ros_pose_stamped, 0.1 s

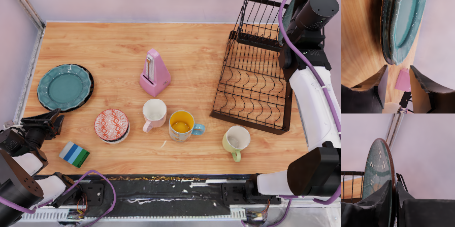R 478 -416 388, 86 -50 6, -49 -81 33, 5. L 275 386 61, 92 0 -39, 39 2 92, 31. Camera -28 -12 819, 37 -2 -93, -1 -100 2
right_pose: {position: {x: 0.4780, y: -0.4162, z: 0.3879}, orientation: {x: 0.684, y: -0.064, z: 0.660, w: 0.303}}
right_gripper: {position: 0.0052}
left_pose: {position: {x: 0.2745, y: 0.3863, z: 0.0615}, orientation: {x: 0.584, y: 0.594, z: 0.387, w: 0.395}}
left_gripper: {position: 0.0308}

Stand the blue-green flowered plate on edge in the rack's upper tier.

right_pose: {position: {x: 0.4789, y: -0.4163, z: 0.3855}, orientation: {x: 0.688, y: -0.064, z: 0.657, w: 0.303}}
right_gripper: {position: 0.0000}
left_pose: {position: {x: 0.2746, y: 0.3864, z: 0.0616}, orientation: {x: 0.584, y: 0.594, z: 0.388, w: 0.395}}
left_gripper: {position: 0.0300}
